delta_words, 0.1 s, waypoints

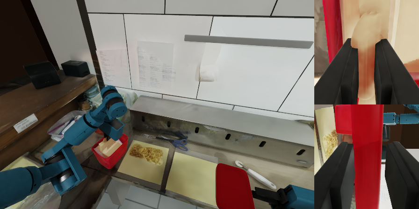R 359 531 207, -96 0 28, 0 -100 -1, 19. L -243 528 456, -26 95 16, 82 31 -48, 8. Base. Camera 689, 0 58 81, 100 -1 0

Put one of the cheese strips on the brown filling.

R right 0 tipaway 0 close 12 L right 10 up 21 cw 7 tipright 1 close 8 B500500500
